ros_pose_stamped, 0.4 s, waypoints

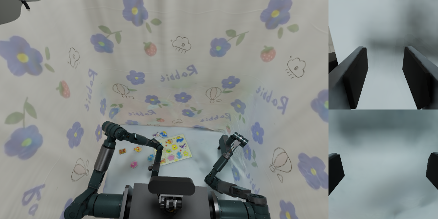R 422 -405 77, -4 5 -100, -100 0 4, 80. L 236 107 58, -36 15 -92, 93 -7 -37, 34. Camera -71 21 1251, 62 3 -79, 5 -100 0
right_pose: {position: {x: 0.4224, y: -0.4048, z: 0.0770}, orientation: {x: -0.707, y: 0.706, z: 0.033, w: 0.005}}
right_gripper: {position: 0.0800}
left_pose: {position: {x: 0.2361, y: 0.1075, z: 0.0577}, orientation: {x: -0.728, y: -0.657, z: 0.084, w: 0.178}}
left_gripper: {position: 0.0338}

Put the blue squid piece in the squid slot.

right_pose: {position: {x: 0.4232, y: -0.4037, z: 0.0788}, orientation: {x: -0.707, y: 0.706, z: 0.033, w: 0.005}}
left_pose: {position: {x: 0.3848, y: 0.1514, z: 0.1028}, orientation: {x: -0.790, y: -0.607, z: 0.077, w: -0.047}}
left_gripper: {position: 0.0340}
